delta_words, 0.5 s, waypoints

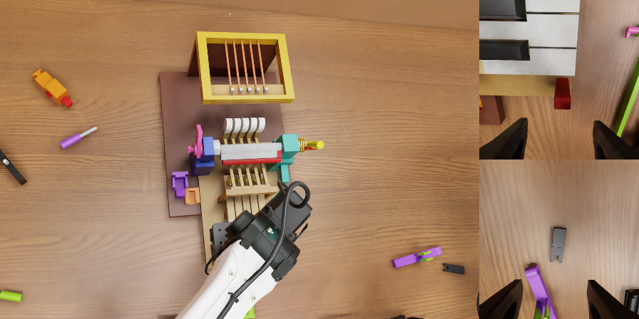R 698 750 39, 8 100 -1, -2 -1 -100, 51. L 147 745 43, 0 100 0, 12 0 -99, 49. Camera 860, 22 93 28, 97 -23 0

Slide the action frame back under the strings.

R left 11 down 50 near 7 tipaway 1 cw 7 tipleft 6 open 1 L right 0 open 1
